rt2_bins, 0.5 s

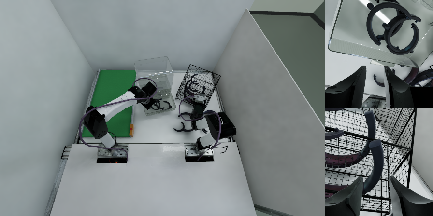R 343 -340 138, 90 -44 -4, -41 -87 28, 36. L 279 40 177, 40 -9 -91, 64 -69 35, 24. Camera -164 1 964, 47 -4 -88, -2 -100 4

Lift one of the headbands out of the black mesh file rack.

0 134 120 120 126 132 123 153 124 134 145 161 88 31 190
